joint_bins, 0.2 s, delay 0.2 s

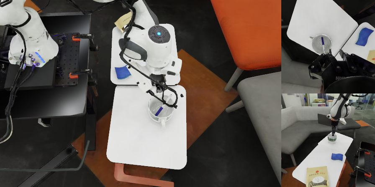R joints -19 28 -4 -128 6 158 -54, 504 -214 160, 2 -1 -100, -42 91 -1, 39. Camera 400 -722 1098, 3 45 -89, 100 -7 0

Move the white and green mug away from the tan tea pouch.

128 128 128 128 128 129 128 114
